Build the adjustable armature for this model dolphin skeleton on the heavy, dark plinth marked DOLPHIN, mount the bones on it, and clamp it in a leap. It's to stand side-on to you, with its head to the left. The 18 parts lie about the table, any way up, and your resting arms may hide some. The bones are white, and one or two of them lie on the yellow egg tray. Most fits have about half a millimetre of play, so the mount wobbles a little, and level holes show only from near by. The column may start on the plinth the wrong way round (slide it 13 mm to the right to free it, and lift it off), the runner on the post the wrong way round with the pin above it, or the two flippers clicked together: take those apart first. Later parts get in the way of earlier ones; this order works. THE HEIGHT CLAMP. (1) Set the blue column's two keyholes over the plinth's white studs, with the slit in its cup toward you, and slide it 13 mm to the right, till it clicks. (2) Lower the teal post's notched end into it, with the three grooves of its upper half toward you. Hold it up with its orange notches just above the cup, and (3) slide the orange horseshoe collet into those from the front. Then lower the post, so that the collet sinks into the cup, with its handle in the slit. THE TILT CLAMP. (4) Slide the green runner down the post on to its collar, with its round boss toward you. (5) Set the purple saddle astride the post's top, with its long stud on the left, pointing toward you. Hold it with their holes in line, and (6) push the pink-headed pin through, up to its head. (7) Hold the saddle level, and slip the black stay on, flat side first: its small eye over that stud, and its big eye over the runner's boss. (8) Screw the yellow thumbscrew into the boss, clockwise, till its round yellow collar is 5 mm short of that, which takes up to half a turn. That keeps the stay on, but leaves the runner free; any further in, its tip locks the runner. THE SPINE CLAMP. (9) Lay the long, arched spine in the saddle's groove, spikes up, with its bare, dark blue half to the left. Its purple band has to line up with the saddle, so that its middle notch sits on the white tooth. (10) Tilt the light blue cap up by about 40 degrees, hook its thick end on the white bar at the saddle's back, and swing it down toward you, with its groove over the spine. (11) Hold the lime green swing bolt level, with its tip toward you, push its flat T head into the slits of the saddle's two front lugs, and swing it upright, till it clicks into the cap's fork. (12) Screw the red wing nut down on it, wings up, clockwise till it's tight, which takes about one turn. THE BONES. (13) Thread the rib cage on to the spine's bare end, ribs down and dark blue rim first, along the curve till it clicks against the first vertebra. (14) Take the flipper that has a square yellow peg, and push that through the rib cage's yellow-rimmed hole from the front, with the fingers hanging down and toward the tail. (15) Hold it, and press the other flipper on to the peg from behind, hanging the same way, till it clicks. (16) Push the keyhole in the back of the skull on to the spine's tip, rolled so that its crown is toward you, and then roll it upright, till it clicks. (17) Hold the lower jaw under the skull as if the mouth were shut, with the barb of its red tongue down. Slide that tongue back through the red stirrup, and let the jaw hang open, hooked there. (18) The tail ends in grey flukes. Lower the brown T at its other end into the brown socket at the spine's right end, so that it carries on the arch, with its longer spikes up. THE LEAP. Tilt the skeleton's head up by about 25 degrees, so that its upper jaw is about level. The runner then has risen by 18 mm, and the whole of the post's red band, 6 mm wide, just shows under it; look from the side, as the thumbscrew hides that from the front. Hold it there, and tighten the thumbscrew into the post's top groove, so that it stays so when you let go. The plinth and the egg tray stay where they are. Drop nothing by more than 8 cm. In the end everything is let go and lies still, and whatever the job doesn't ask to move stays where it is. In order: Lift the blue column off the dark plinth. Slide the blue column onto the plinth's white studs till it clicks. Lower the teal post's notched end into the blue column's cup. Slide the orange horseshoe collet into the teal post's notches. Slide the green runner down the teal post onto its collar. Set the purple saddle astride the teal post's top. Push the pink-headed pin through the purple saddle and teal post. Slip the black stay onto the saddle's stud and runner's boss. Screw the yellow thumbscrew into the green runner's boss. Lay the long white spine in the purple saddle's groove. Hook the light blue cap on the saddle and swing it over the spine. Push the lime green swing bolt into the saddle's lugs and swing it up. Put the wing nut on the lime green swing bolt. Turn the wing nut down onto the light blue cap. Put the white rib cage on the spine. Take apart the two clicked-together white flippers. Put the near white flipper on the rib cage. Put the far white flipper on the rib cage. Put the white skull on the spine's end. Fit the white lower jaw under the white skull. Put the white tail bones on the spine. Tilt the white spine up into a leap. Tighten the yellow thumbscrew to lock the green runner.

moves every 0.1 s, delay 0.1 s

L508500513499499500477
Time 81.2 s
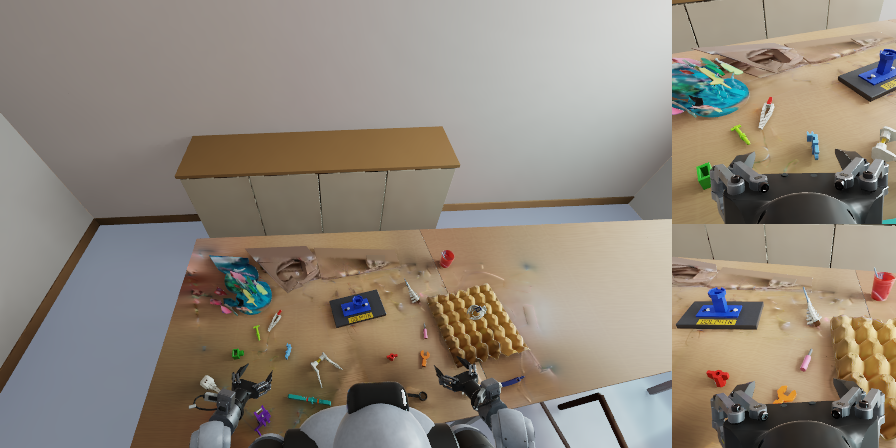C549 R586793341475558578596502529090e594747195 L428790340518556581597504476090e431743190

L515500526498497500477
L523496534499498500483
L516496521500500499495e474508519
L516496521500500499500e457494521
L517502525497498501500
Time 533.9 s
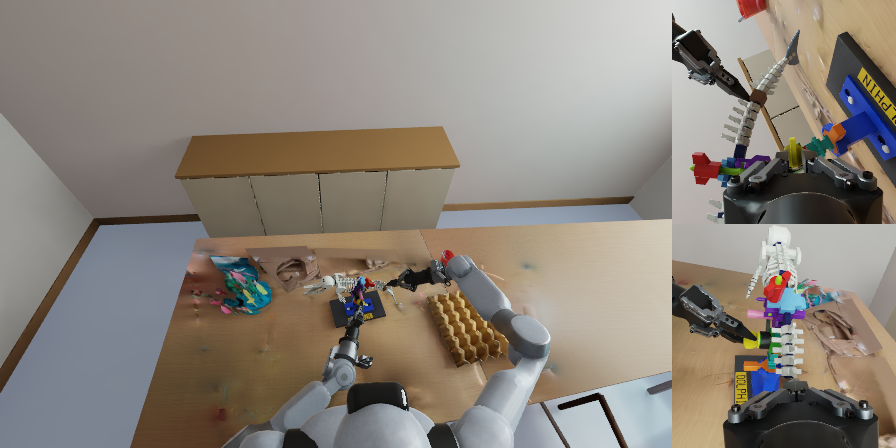C549 R542787411412546507498481598000e624719326 L521788400530517594458591497015e428781270

R518490500 L494496478
R524485503 L491496470e494500468
R523484503 L491495469e496500463
R522484500 L483496470499499499500
R523484497 L477495471
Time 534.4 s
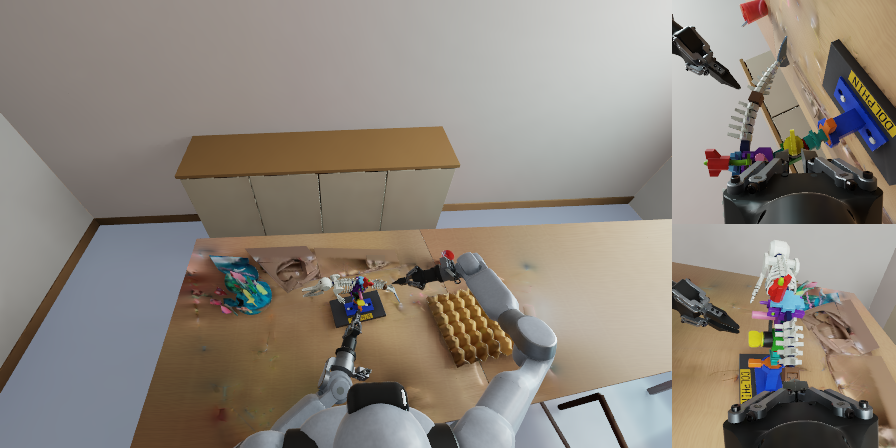C549 R551783410412547506497482598000e627717325 L518786389530517594459591497015e425781260

R522484496 L476495473
R514488497 L484497481e494493469
R512489497 L487498484e500495469
R512489495 L486498485
R513489497 L487498486
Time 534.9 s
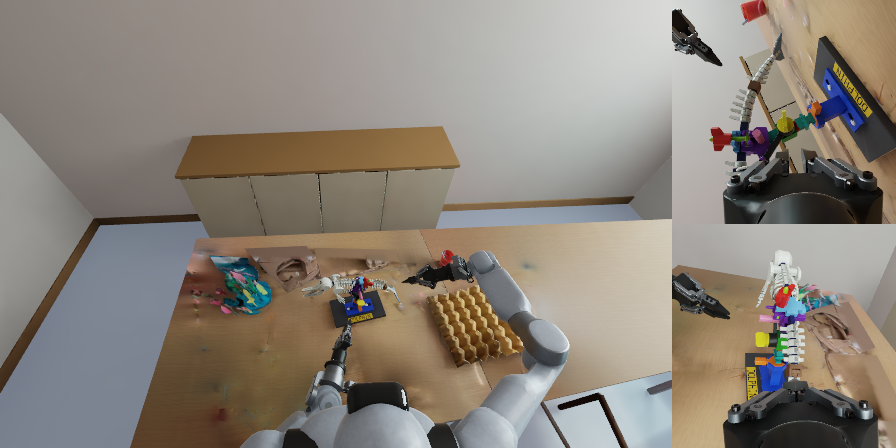C549 R559777408412547506497482598000e631714321 L509784378530517594459591496015e419776246

R510491497 L490498488
R508493498 L492499490499500500500e502496479
R507494499500501500500e504491497 L493499493e506498479
R506495499e503490498 L493499494
R506497498 L494499495
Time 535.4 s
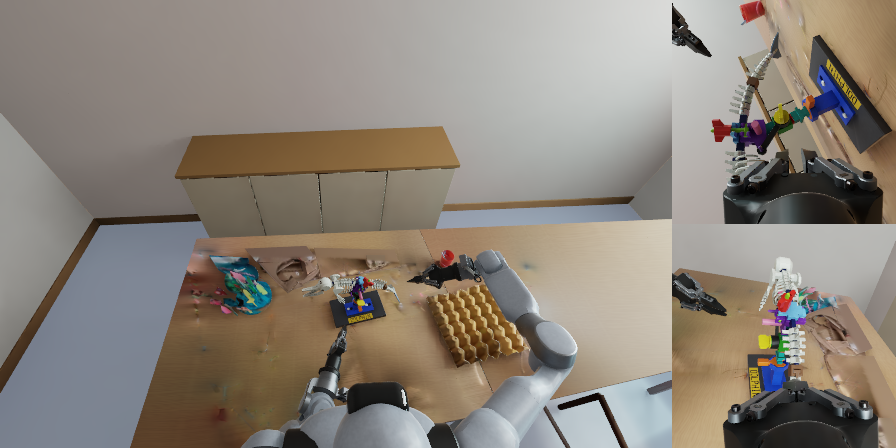C549 R563774406412546507498482598000e633712319 L505783373530518594459591496015e417773238

R505497499 L495499495
R505496499 L495499496e504498487
R505496499 L496500495e506498485
R504497499 L496500496
R502498500 L498500498
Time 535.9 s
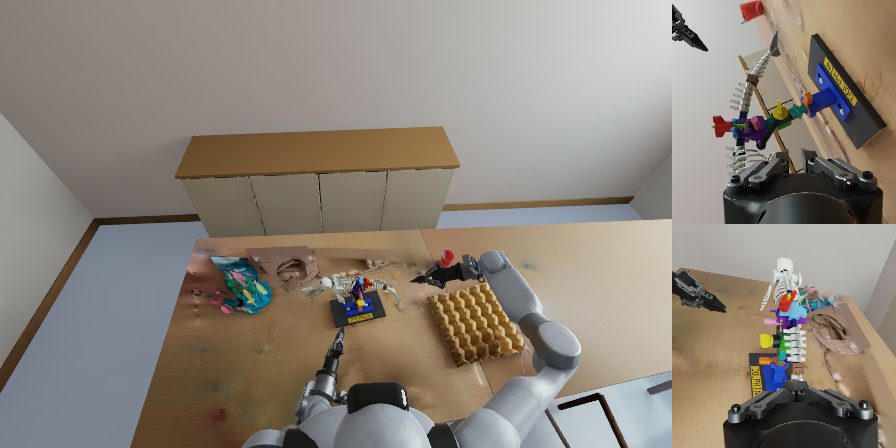C549 R565772405412547507498482598000e634710318 L502783371530518594459591496015e417772234

R501498500
hold
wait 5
R500500500500500500540 L500500500500500500540
R500500500500500500540 L500500500500500500540
R500500500500500500540 L500500500500500500540
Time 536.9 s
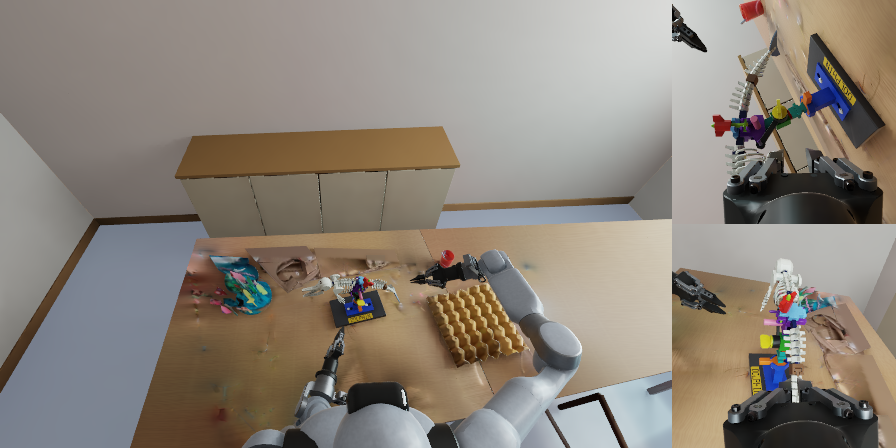C549 R565772405412547507498482598018e634710317 L502783371530518594459591495035e417772233

R500500500500500500540 L500500500500500500540
R500500500500500500540 L500500500500500500534
R500500500500500500538 L500500500500500500521
R500500500500500500522 L500500500500500500508
R500500500500500500510
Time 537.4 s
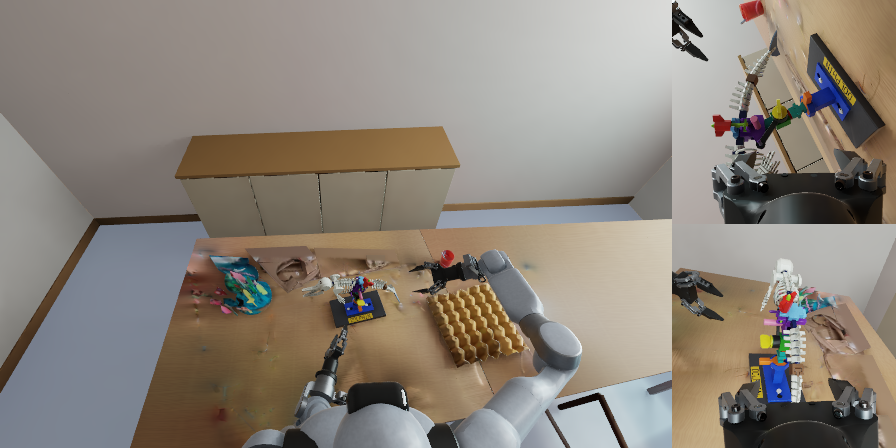C549 R565772405412547507498482598083e634710317 L502783371530518594459591495088e417772233

hold
hold
hold
hold
hold
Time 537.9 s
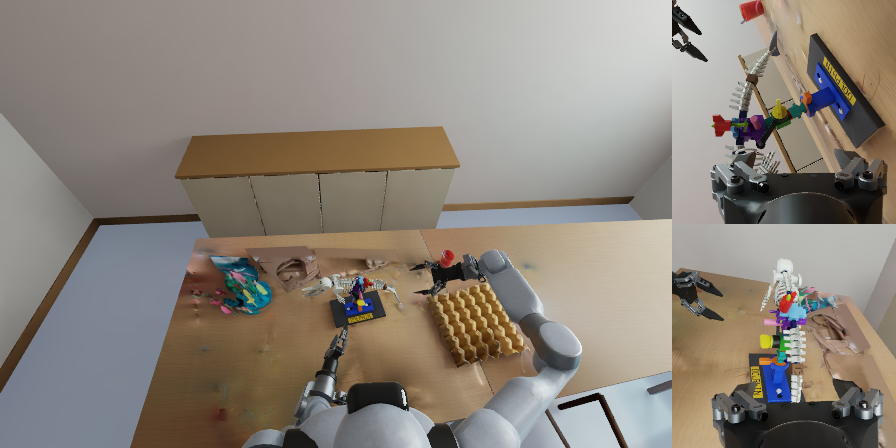C549 R565772405412547507498482598089e634710317 L502783371530518594459591495089e417772233

hold
hold
hold
hold
hold
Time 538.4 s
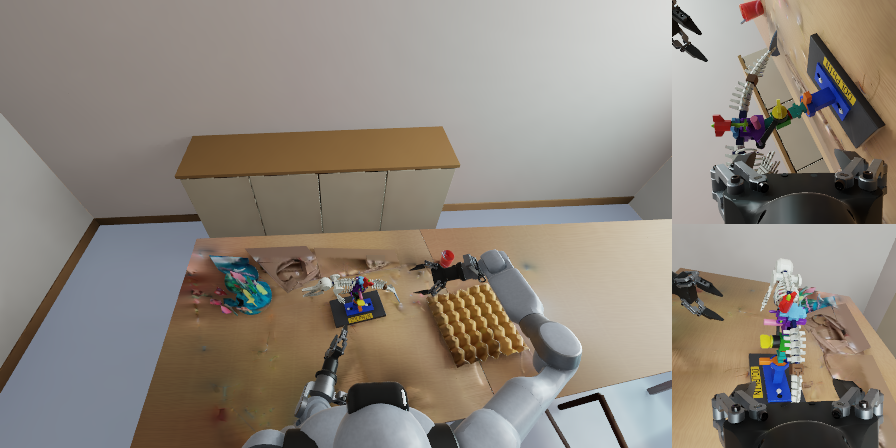C549 R565772405412547507498482598089e634710317 L502783371530518594459591495089e417772233

hold
hold
hold
hold
hold
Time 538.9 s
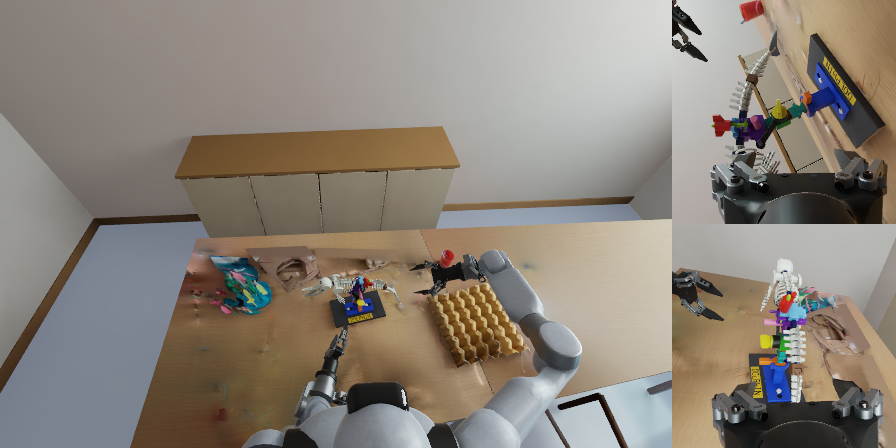C549 R565772405412547507498482598089e634710317 L502783371530518594459591495089e417772233

done
